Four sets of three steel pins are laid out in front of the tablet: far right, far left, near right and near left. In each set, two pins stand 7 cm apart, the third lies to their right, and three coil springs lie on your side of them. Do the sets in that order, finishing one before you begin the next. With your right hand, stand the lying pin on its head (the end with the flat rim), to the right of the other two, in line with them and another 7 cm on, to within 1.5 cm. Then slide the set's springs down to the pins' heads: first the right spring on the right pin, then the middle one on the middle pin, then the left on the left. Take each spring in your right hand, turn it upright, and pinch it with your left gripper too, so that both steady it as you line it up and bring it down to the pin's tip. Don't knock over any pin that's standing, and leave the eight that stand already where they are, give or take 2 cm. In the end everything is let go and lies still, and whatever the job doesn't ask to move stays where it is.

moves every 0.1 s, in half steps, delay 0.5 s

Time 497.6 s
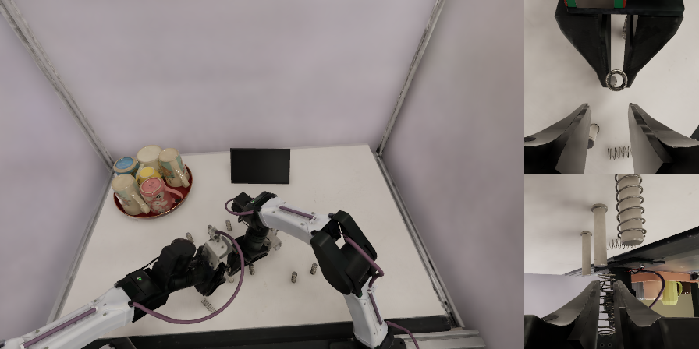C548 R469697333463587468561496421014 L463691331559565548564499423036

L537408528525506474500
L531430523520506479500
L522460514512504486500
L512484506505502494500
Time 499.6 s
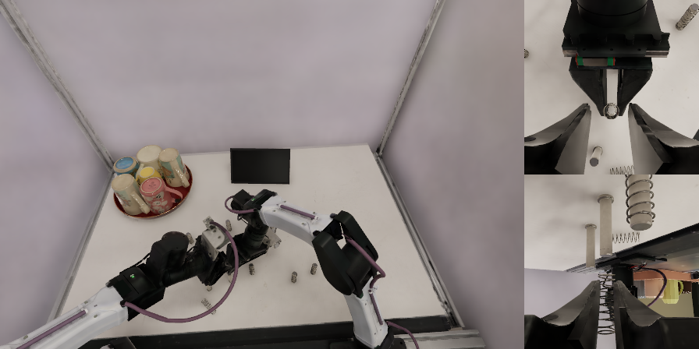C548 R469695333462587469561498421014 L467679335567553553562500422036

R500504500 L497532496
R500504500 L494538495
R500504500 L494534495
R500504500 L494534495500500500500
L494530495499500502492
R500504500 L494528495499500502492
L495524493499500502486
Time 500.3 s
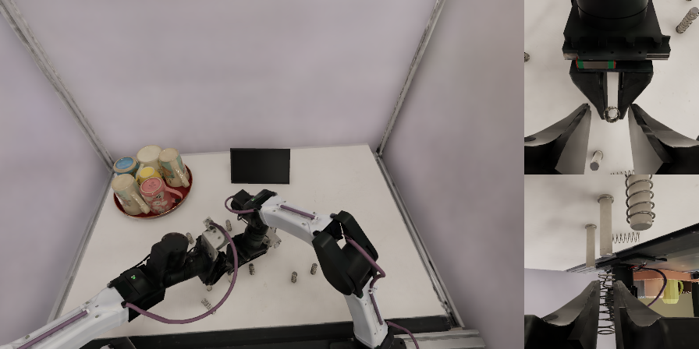C548 R469695333462587469561498421014 L468679335567551554562500422036

L494524495498500504492
L494522495498500504486
L496512495499500502491
L498506499500500500493
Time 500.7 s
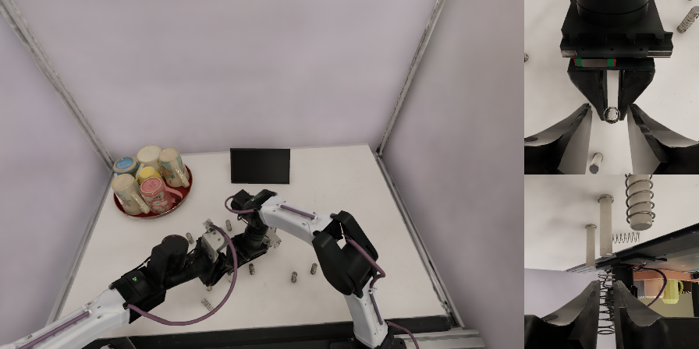C548 R469695333462587469561498421014 L468681335568550554562500422032

L498504499
L496504500
L496504498
R499508497 L496508498
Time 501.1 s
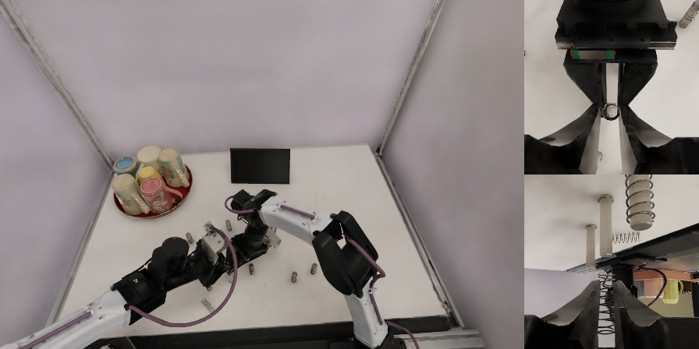C548 R468695333462587469561498421014 L468683335568551553562500421017

R498514499501500503490 L498514499502500501500
R501514498 L496516498
R500516500 L496518498
R500516500 L498516499
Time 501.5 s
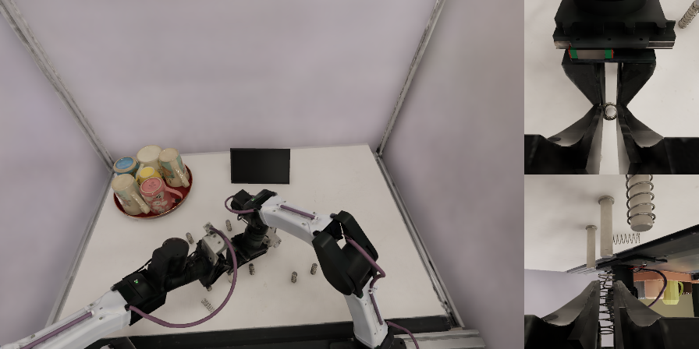C548 R469695334462587469561498421014 L468683335568550554562500421015

R499512497 L498512499
R499510497 L498510499
R501508498 L498508499
R500508500 L498508499
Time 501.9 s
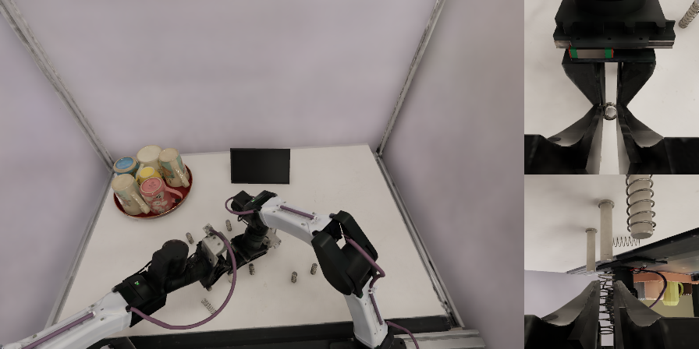C548 R469696334462587469561498421014 L468684334568549554562500421015

R500508500 L498508499
R501506498 L498506499
R501504498 L497506501
L497504501
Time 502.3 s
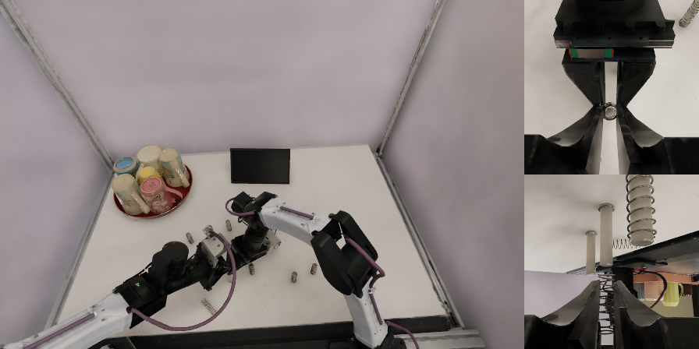C548 R469697333462587469561499421014 L468685334569549554562501421015

hold
hold
hold
R502500501 L500502500
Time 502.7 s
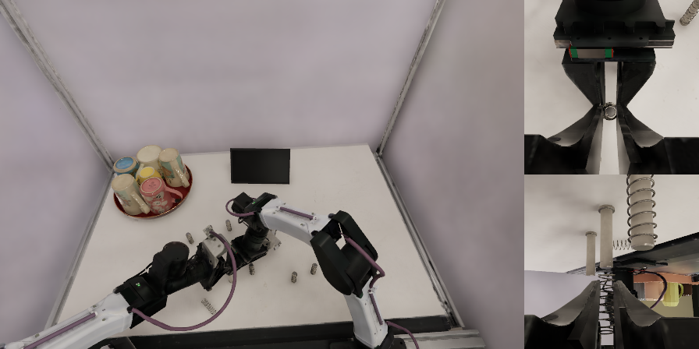C548 R468698333461587469561499421014 L468686334568549554562501421015

R502502501 L502502501
R502504501 L502504501
R500506500 L501506503
R501508498498500499490 L499508502497500501500
R501510498497500496490 L499510502
R501512498 L500510500496500503500
R500512500 L500512500
R502508501 L500508500
R502506501 L500506500
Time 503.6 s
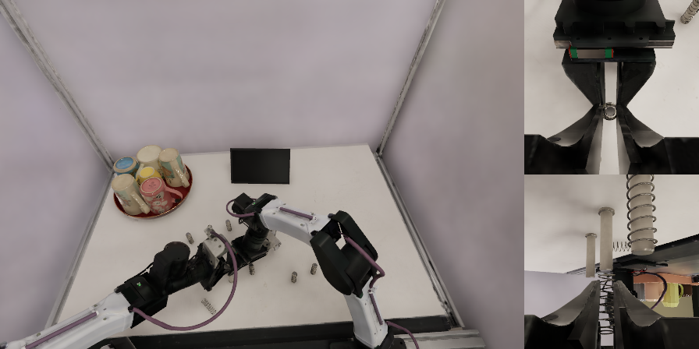C548 R468698333461587470561499421014 L468686334568550554561501421015

hold
hold
hold
hold
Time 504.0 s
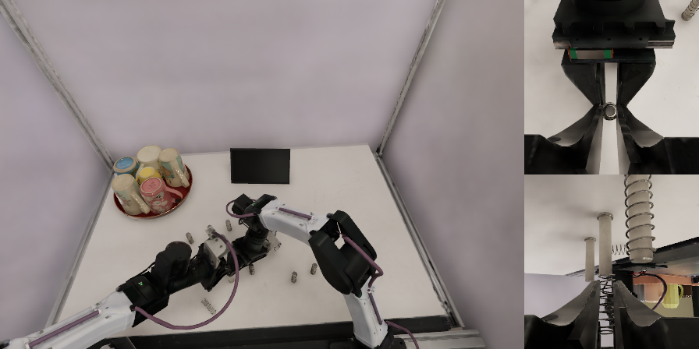C548 R469699333462587469561498421014 L468688334568551553561501421015

hold
hold
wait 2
R499506502 L504500502498502499500
R499512506502500496490 L506502501
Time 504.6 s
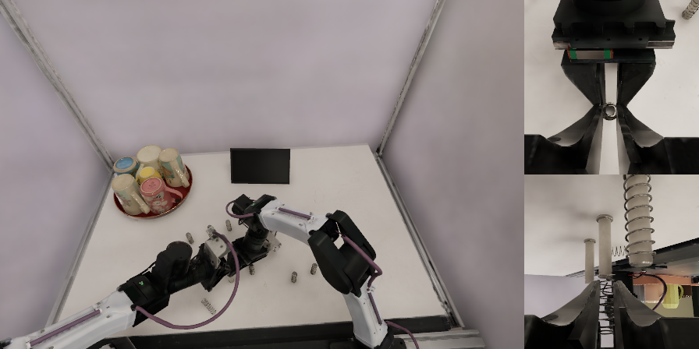C548 R469700333462587469561498421014 L468688334568552553561500421015

R500514504 L505504503
R500510504 L504502502496502498500
R499506506 L504500502
R502506505 L504500502
R502502505503500499533 L504504502498500499500
R500500504503500499533 L504506502496500500500
R500496504501500498530 L505504503498500499500
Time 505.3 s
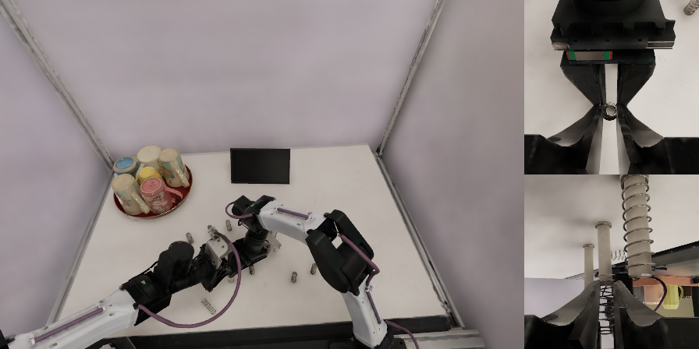C548 R469702333463587468561496421014 L468690334567553552561500421015

R500492504 L510496507503502495500
R504480509 L511492510506502492500
R508468515 L514492512507502490500
R515458523 L514496512507502490500
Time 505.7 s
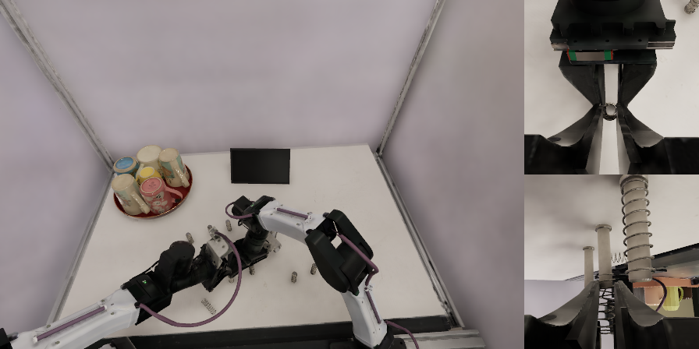C548 R469702333464587468561496421016 L468690334567554551561500421015

R525452531 L512498511507500490500
R537454537 L511502510506500492500
R543458538 L511504508506500492500
R533466528 L511502508504500493500
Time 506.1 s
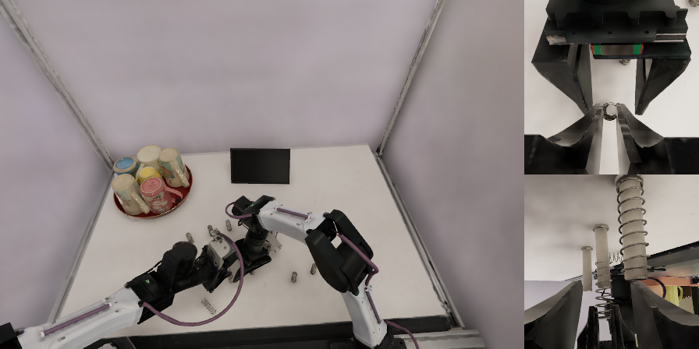C548 R469702333464587467561495421046 L468693334566556551561499421015

R520472517505498503500 L510502507504502493500
R507478508507496504500 L509498505503502495500
R502480505507496504500 L506498501500502496500
R501480507507498504500 L505494503
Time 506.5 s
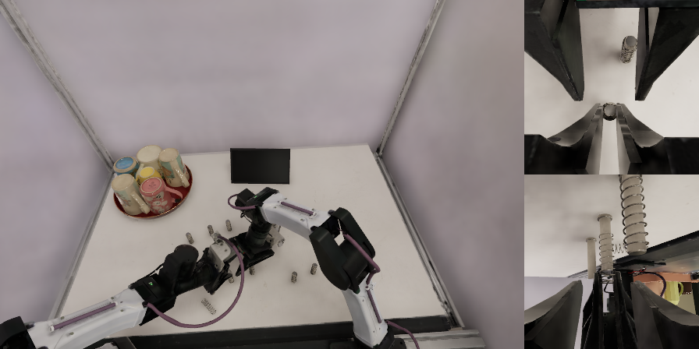C548 R471698336464587467560494420046 L468697334566556551561500421015

R501480507507498504500 L506492501
R501480507507498504500 L507492504
R501480507507500504500 L506492501
R501482507505500503500 L506490501502502496522
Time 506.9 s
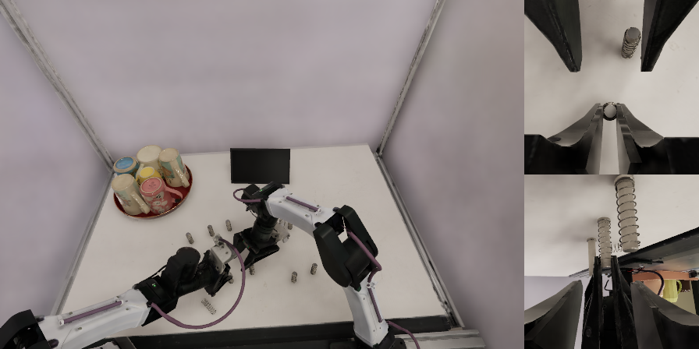C548 R475696338465587466560493420046 L467701334565557550561499421015

R502486505 L506488501500502496522
R502492505 L506486501500502496517
R503500504 L506484501
R507494499513492498500 L506470501
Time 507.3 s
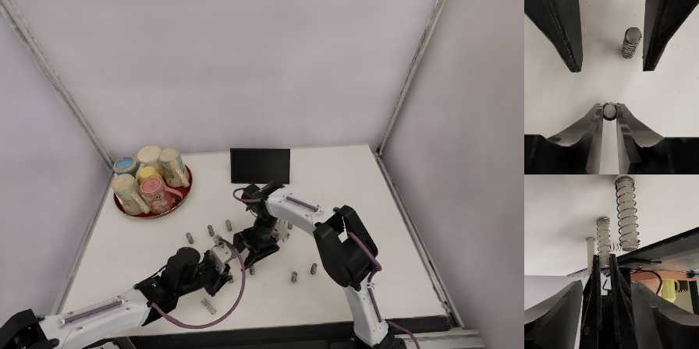C548 R475696338465587466561494421046 L467701334565557551561499421015

R511482497523482499500 L505456498
R511478492535472498500 L500438496
R508480484542466497500 L500416496504502493500
R504492479545464496500 L493406492506502492500
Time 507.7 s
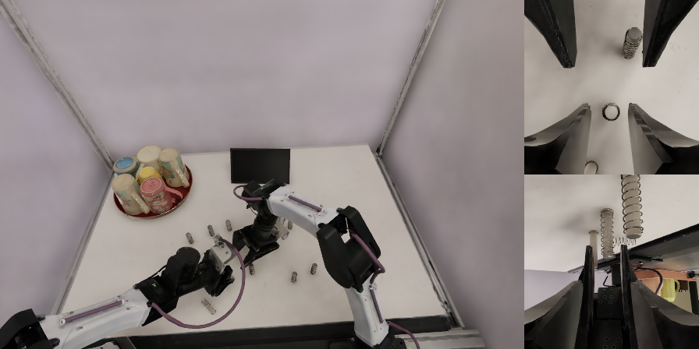C548 R475693339463587468561497421046 L467701335565556551562499421036

R502504474546462494500 L484412483503502495500
R502516479546462494492 L462424482
R498522486548462494492 L444432487498500499500
R495522493545466496494 L427442493498498499500
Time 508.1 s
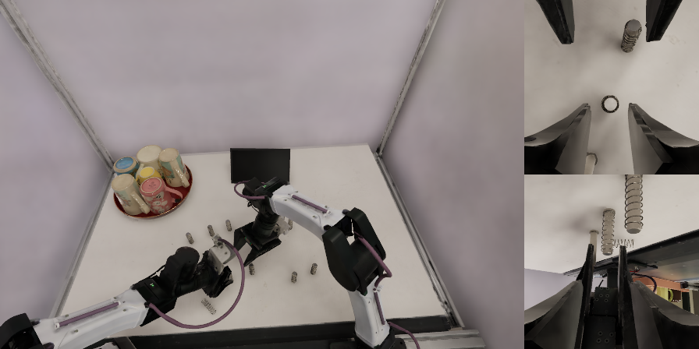C548 R477691340465590474564503423046 L466701333564558550562499421036

R492520498542470497500 L420452494498498499500
R491518500539472498500 L419458492498500499500
R491518504530480500500 L449466489
R489518503530482500500 L454464489498508499500
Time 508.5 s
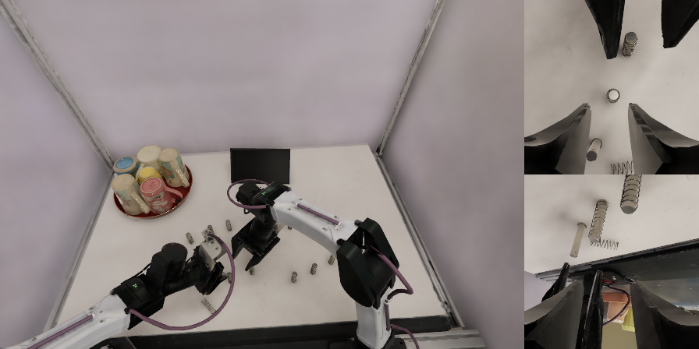C548 R478686335469594488578518440042 L462689333565555552563499422036

R487518502530480500500 L450464492501510498500
R488520498532478499500 L431460498501506498500
R487516500528482499500 L447460497504506497500
R486516502530482500500 L455460492505510496500
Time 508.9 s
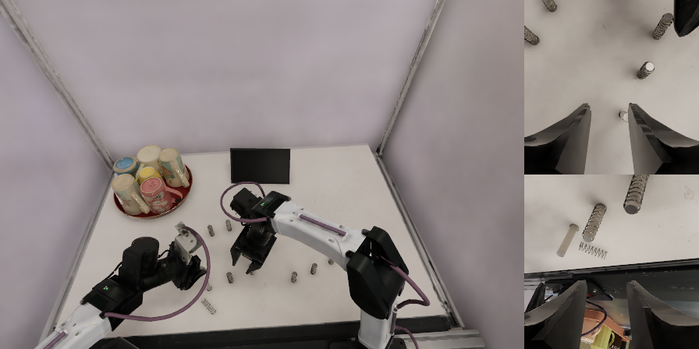C548 R478687333472596500586526456039 L448684334560556557569499428036

R487516504531482500500 L455464492505512496500
R487518500534478500500 L434464497505508496500
R486516502529482501500 L454464498505510496500
R480514503530480502500 L460466495505512496500
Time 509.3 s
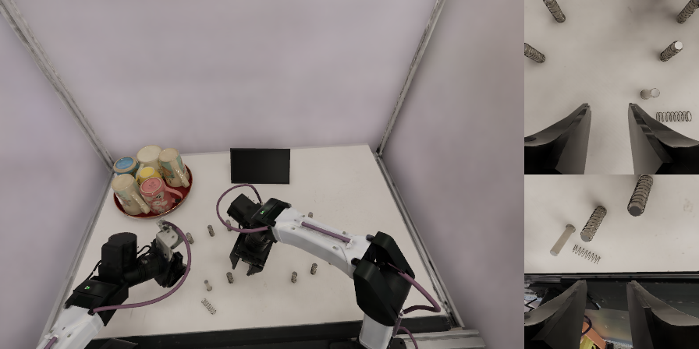C548 R478687331472596508590529468039 L436683336557557559573498431036

R481514506533480501500 L458470494505514496500
R481516501536478501500 L439470500503508495500
R482514504530484502500 L457466500505508496500
R478512502535480502500 L464468499505512496500
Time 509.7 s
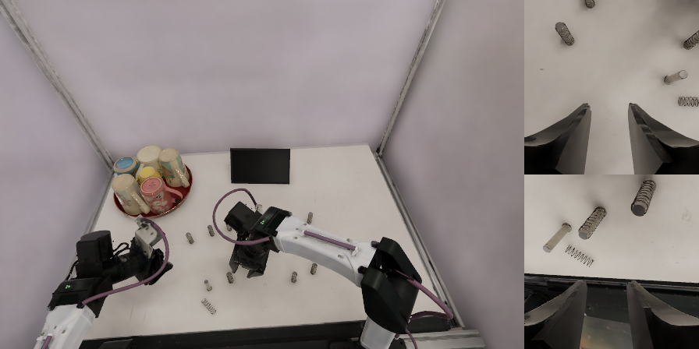C548 R478688330472595515592531478039 L426681336555557561575499434036

R476512503541476503500 L462470499506512497500
R471516499549470501500 L471470499505510494500
R467514494553466503500 L488472498505510494500
R461512498556464504500 L517472493505514494500
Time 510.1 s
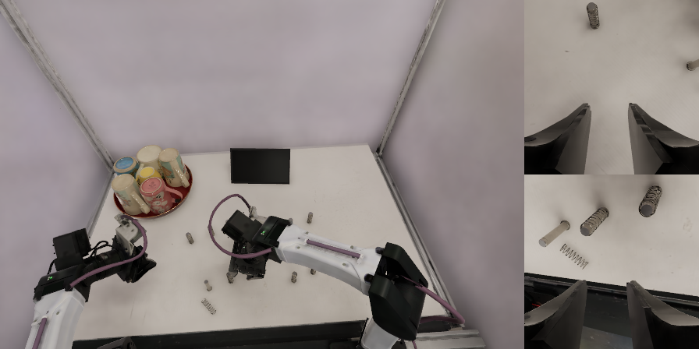C548 R477688328470593523594532492039 L412680338552558563578498437036

R461512502556466504500 L525470495506512492500
R457510505558466505500 L522468498506510492500
R451510504558466505500 L521470499506508492500
R447510502559466508500 L518472500505506494500
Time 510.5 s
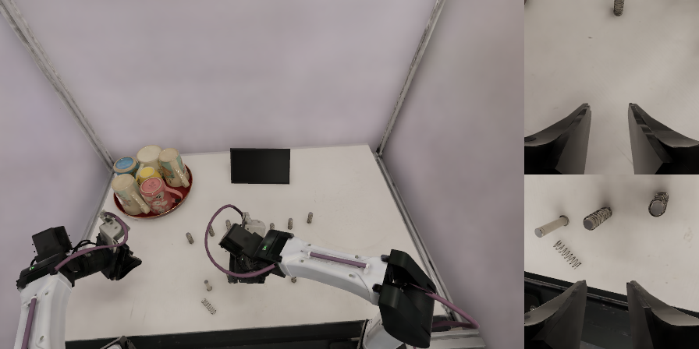C548 R476690325467589533594531510039 L403680339551559563578498438036

R444508500559466508500 L514482498503504495500
R436510498558468510500 L511490497
R428510499558468510500 L504496497
R420518499554472510500
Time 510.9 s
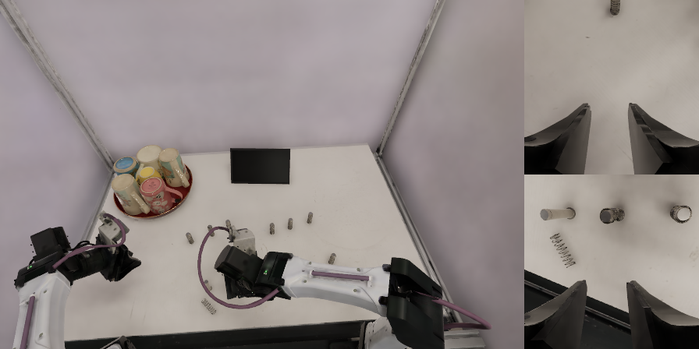C548 R473692321461581543590526534039 L404679338553558562576498436036

R420530501545476508500
R428536501537482506500
R448526505529490506500
R455520504520494508500
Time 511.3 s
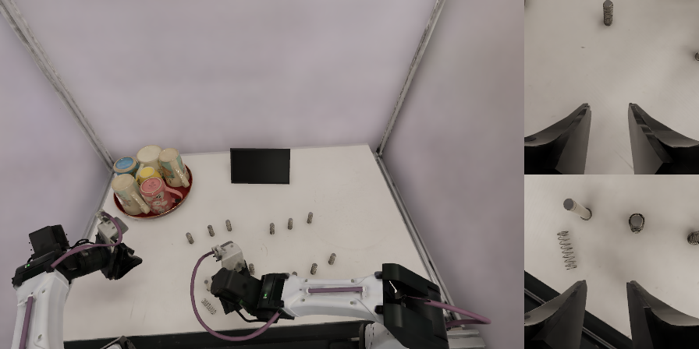C548 R468694318451570552581515556039 L406676338556555561575498434036

R460518504516498508500
R461522502512500506500
R462524500511500506500
R462518500510500507500
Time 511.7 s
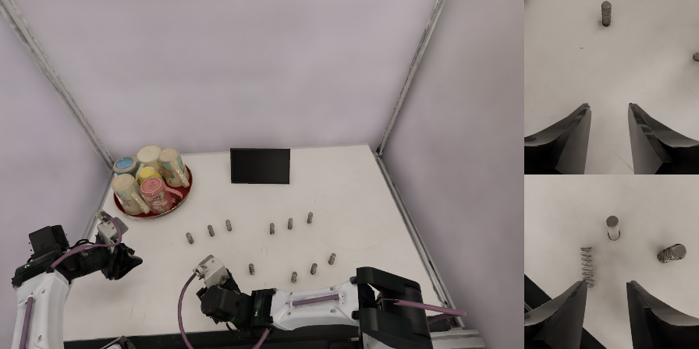C548 R458698317443560556572504569039 L406676338557555561575497433036

R457508500511500510500
R457504500510500512500
R455506499508500511500
R462506500506502510500
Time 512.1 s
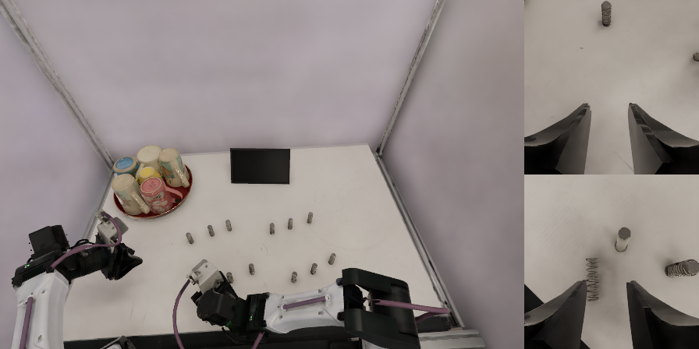C548 R455700317441557557570500571039 L406676338557555561575497433036

R468504501506502510500
R475502500506502510500
R478502500506502510500
R478504500506502510500
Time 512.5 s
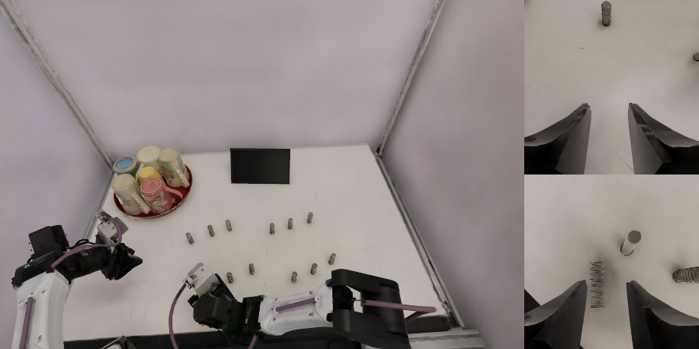C548 R453702317441556558569499572039 L406676338557555561575497433036

R479504501505502507500
R482504500505502507500
R486500502503502506500
R487492502503502508500
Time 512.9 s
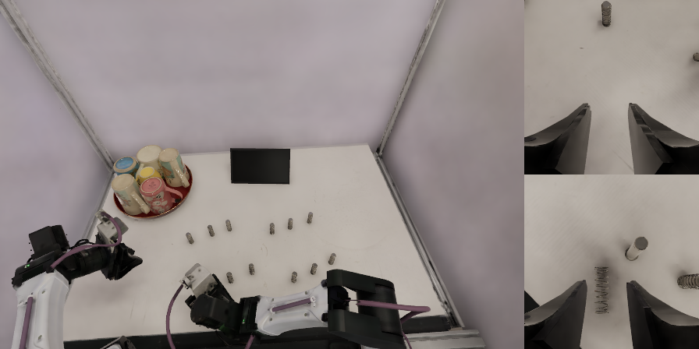C548 R451702317440556558569499573039 L406676338557555561575497433036

R492492503
R497496501
hold
R503504499
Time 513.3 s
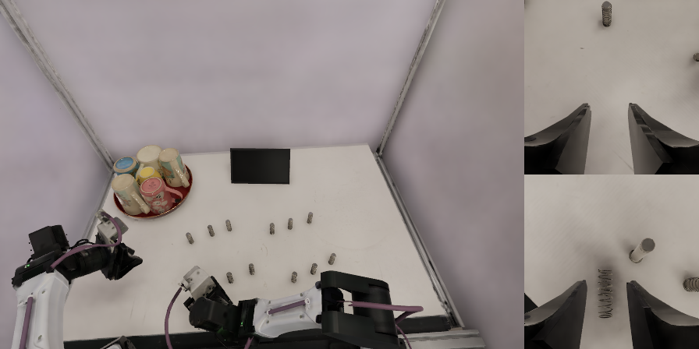C548 R450704316440555558569498572039 L406676338557555561575498433036

R503504499
R503504499
R503504499
R503504499
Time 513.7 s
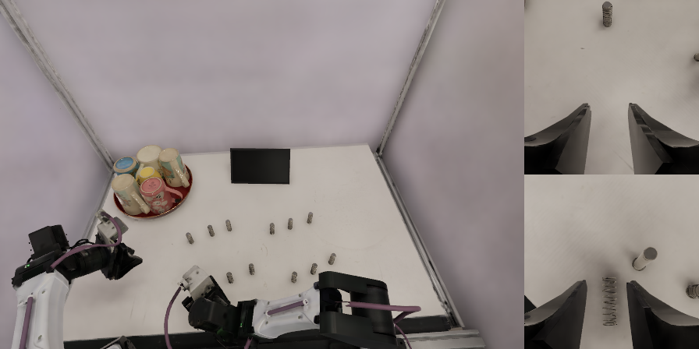C548 R448702317438551560570500572039 L406676338557555561575498433036

R503504499
R503504499
R504504497
R504504497
R504504497
R503504499
R503504499
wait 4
R503514499
R503526499
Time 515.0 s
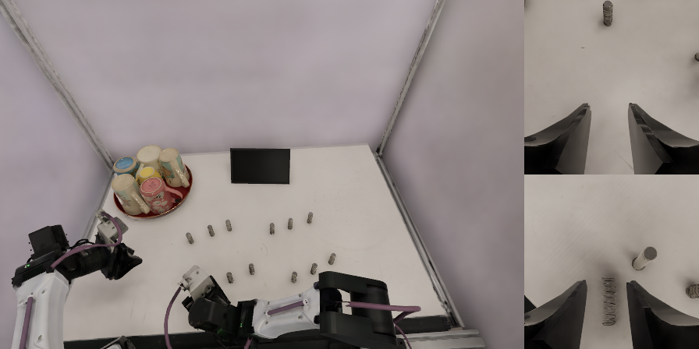C548 R448702317439551560570500572039 L406676338556555562575498434036

R504540500
R505550498
R503544499
R496532498
R493516501501498507500
R492508498501498507500
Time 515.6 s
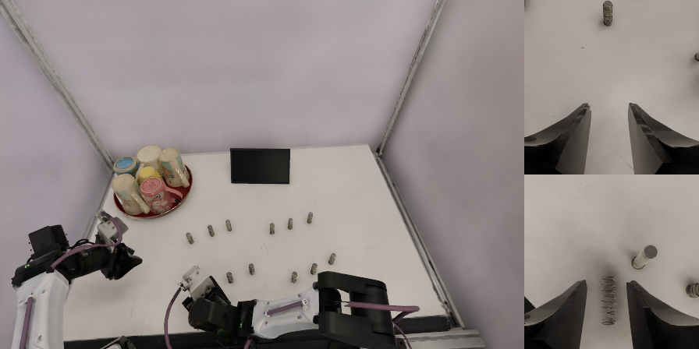C548 R449704317439552560570499572039 L406676338556555562575498434036

R496508500499498506492
R496508498500498504492
R499508497500498504489
R500508496500498504494
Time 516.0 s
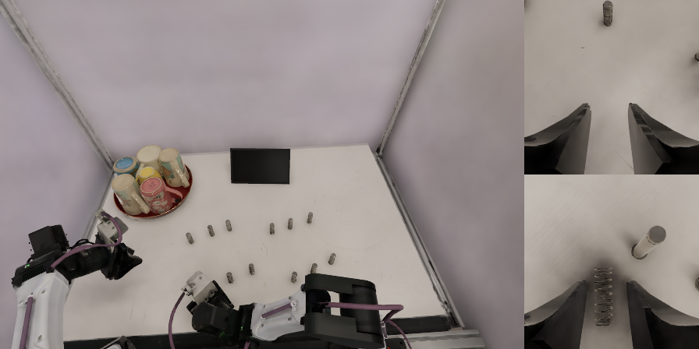C548 R450711317441554560570497572039 L406676338556555562575498434036

R502508496499498502491
R501508498499498502494
R503508499499498502476
R502508496499498502479
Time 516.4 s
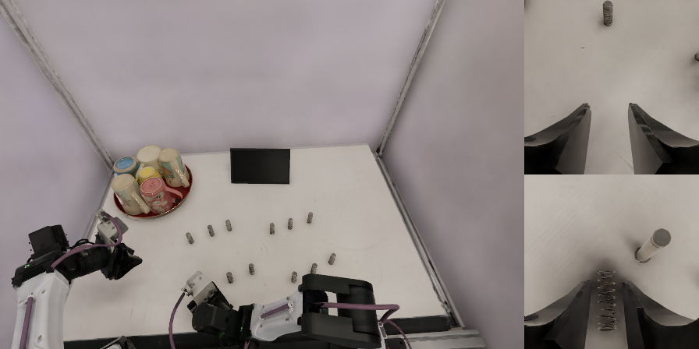C548 R449711317439553560570498572031 L406676338556555562575498434036

R502508496500498500487
R504508497499498497487
R504508500499500497487
R506480489496502495490
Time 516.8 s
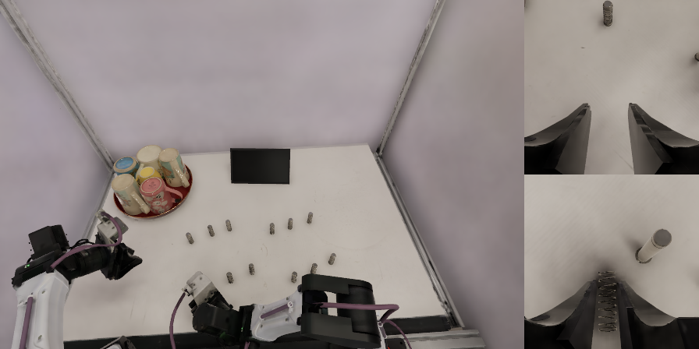C548 R449711317439552560569499572018 L406676338556555562575498434036

R506452480491504495490
R506448480491504495490
R507424483481514497490
R500402487470524502490
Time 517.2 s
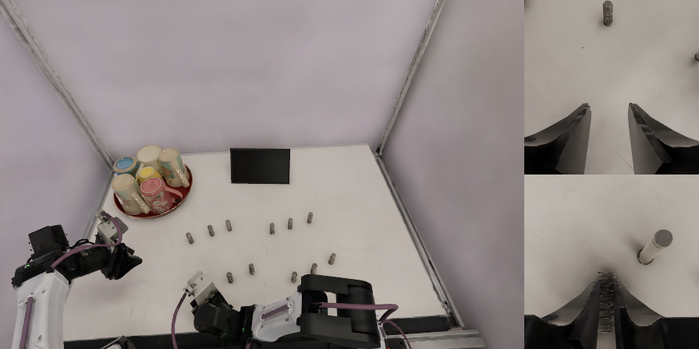C548 R449711317438551560569500572014 L406676338556555562575498434036

R495392493461532507490
R498394495455536508490
R513420500453538503490
R523440508451540499490
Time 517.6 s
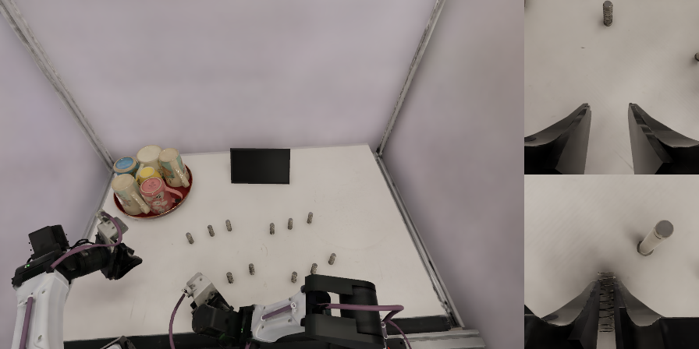C548 R450711315441555558570499572014 L406676338556555562575498434036

R525450513450540497490
R521454511449540498490
R518462509449540498490
R519474507448540496490
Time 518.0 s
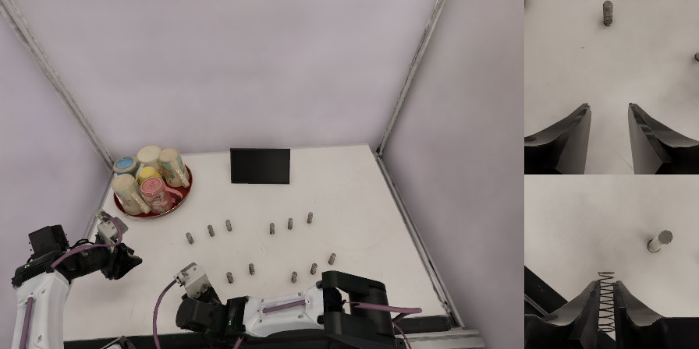C548 R447700312446564555577511563014 L406676338556555562575498434036

R520484508449538494490
R520482508449538494490
R518478509449538494490
R516476508448538496490
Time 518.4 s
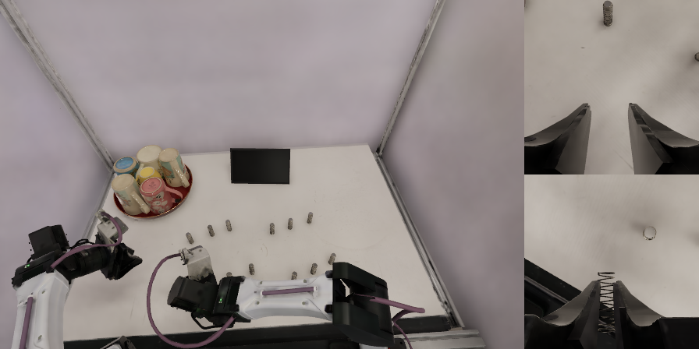C548 R448694314454574549585522548014 L406676338556555562575498434036

R514478507448538496490
R517480507448538496490
R517480507449538494490
R515478506450538497490
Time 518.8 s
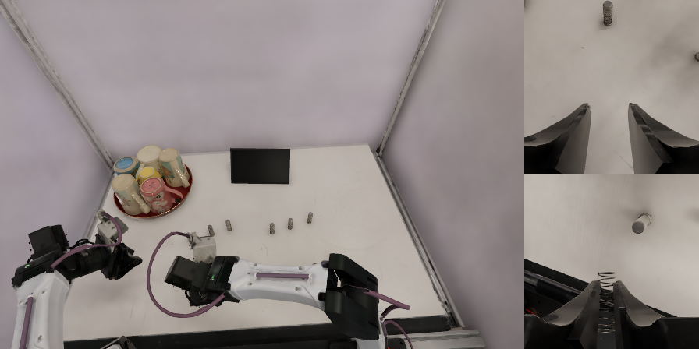C548 R449692316463586536592529524014 L406676338556555562575498434036

R515478506450538497490
R515480506448538496490
R512480506448536496490
R511480508448536496490
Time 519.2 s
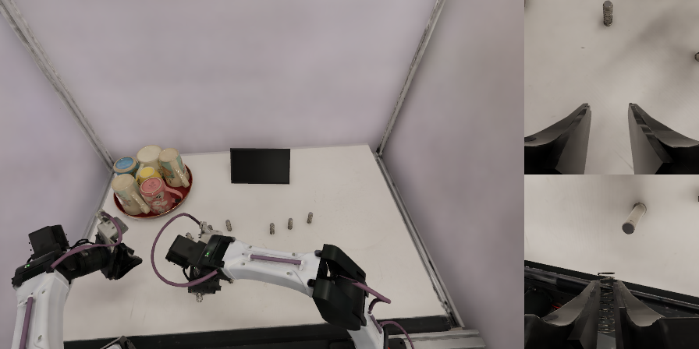C548 R449692319469593521595531501014 L406676338556555562575498434036

R514482507448536496490
R512480506448538496490
R511482506448538496490 L527496491
R510482507448538496490 L551492484
